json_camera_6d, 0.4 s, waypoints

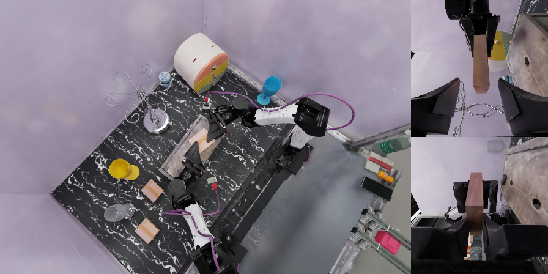R 10 9 852, -83 53 -16, 0 28 96, 21. L -34 42 838, 57 -79 23, -2 27 96, 70. Camera 1056, 1 -28 -96
{"right": {"position": [0.010, 0.009, 0.852], "rotation": [-0.554, -0.799, 0.234, 0.000, 0.281, 0.960], "gripper": 0.021}, "left": {"position": [-0.034, 0.042, 0.838], "rotation": [0.823, 0.551, -0.138, -0.017, 0.267, 0.963], "gripper": 0.070}}

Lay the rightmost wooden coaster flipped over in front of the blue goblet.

{"right": {"position": [0.010, 0.009, 0.852], "rotation": [-0.553, -0.799, 0.234, 0.000, 0.281, 0.960], "gripper": 0.000}, "left": {"position": [-0.039, 0.035, 0.839], "rotation": [0.838, 0.528, -0.138, -0.017, 0.277, 0.961], "gripper": 0.070}}
